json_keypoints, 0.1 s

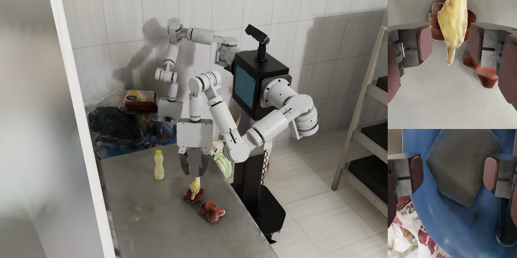R 439 -386 -134, 15 -5 -99, 86 -48 16, 78. L 498 340 160, 3 2 -100, -91 42 -1, 53. Camera 909 1477 1232, -28 -78 -56, -94 34 0
{"right": {"points": [420.7, -380.2, -15.2, 397.0, -362.7, -141.4, 481.3, -409.9, -125.8]}, "left": {"points": [494.6, 337.0, 280.3, 464.6, 354.9, 159.8, 530.7, 324.3, 160.9]}}

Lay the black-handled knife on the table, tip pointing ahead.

{"right": {"points": [426.4, -374.3, -12.2, 399.2, -353.0, -139.0, 487.4, -411.9, -122.4]}, "left": {"points": [494.7, 337.1, 280.2, 464.9, 354.9, 159.8, 530.7, 324.3, 160.8]}}
